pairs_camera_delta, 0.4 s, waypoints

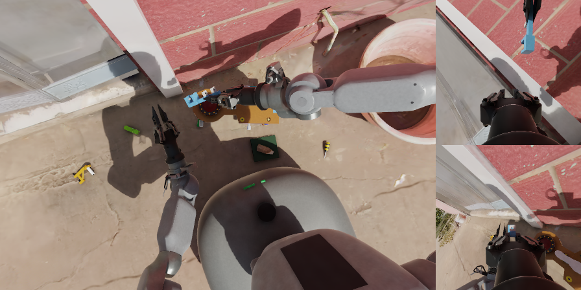R -31 -142 793, -82 -7 57, 52 -52 68, 13. L -205 -121 879, -30 -92 -25, 62 -39 68, 22. Camera 1142, 0 -5 -100

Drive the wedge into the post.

R: position x=+100 y=+18 z=-1 rotation rx=+7.9 ry=+10.5 rz=-14.2 grip=-13 | L: position x=-83 y=-34 z=+26 rotation rx=-5.7 ry=+20.7 rz=-15.3 grip=+5
